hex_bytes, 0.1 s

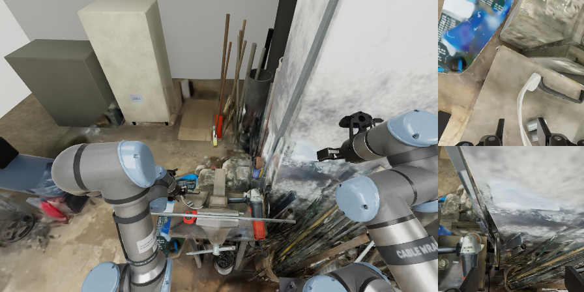R 395 533 424, 2 89 45, 100 -1 -2, 88. L -208 1023 529, 20 97 11, 90 -23 37, 37. Camera 1079, 0 74 67, 100 -1 0

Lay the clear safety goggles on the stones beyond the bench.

8008008008008008000007FF7FF815800800800949
